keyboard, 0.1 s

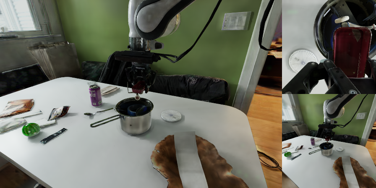R -5 254 579, -1 100 2, -91 -2 41, 48. Camera 434, -1 43 90, 100 3 0

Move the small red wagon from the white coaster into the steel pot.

> a3 f2 s1 x39
